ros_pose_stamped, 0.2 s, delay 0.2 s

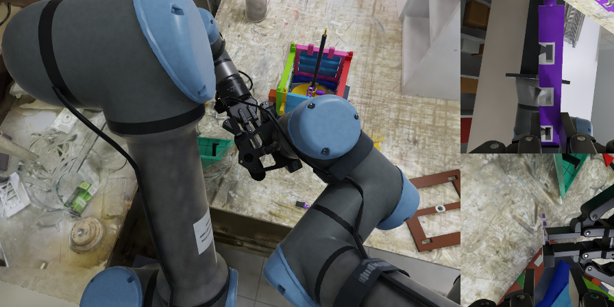R 373 58 283, 32 27 -91, 71 57 42, 27. L 404 94 207, -73 -62 -29, 67 -73 -13, 16. Camera 91 7 885, 36 21 -91, 23 -96 -13
right_pose: {position: {x: 0.3727, y: 0.0583, z: 0.2835}, orientation: {x: 0.419, y: 0.882, z: 0.195, w: 0.089}}
right_gripper: {position: 0.0275}
left_pose: {position: {x: 0.4039, y: 0.0940, z: 0.2072}, orientation: {x: 0.732, y: 0.329, z: -0.573, w: 0.166}}
left_gripper: {position: 0.0161}

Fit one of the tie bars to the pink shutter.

right_pose: {position: {x: 0.3769, y: 0.0625, z: 0.2697}, orientation: {x: 0.420, y: 0.882, z: 0.195, w: 0.089}}
right_gripper: {position: 0.0270}
left_pose: {position: {x: 0.4039, y: 0.0945, z: 0.2072}, orientation: {x: 0.731, y: 0.329, z: -0.574, w: 0.167}}
left_gripper: {position: 0.0004}
